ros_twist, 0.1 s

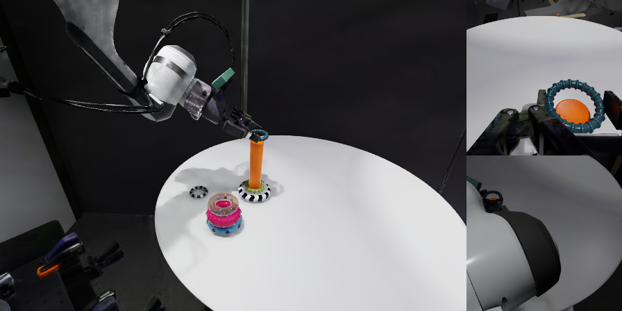R 690 -77 214, 51 -70 -50, -81 -59 0, 63. Camera 185 -493 500, 61 63 -48, 71 -70 -1

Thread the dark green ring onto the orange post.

twist: {linear: {x: -0.003, y: -0.005, z: -0.003}, angular: {x: 0.00, y: 0.00, z: 0.00}}
gripper: {position: 0.023}
